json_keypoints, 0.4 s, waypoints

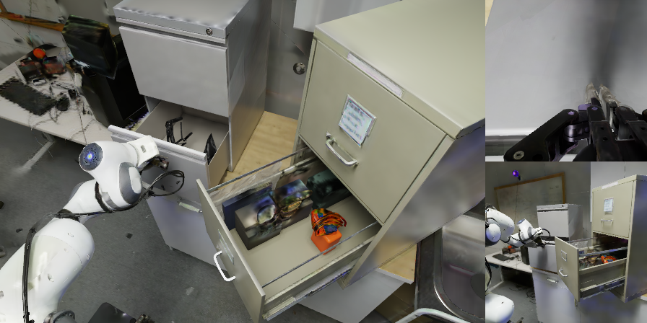R 603 212 290, 66 5 -75, -7 100 1, 0. Camera 107 -351 1113, 57 29 -77, 45 -89 0
{"arm": {"points": [523.3, 205.7, 379.4, 603.5, 201.6, 289.7, 602.1, 221.6, 289.8]}}

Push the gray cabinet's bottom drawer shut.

{"arm": {"points": [613.7, 214.8, 377.2, 694.2, 212.3, 287.7, 692.3, 232.3, 287.6]}}
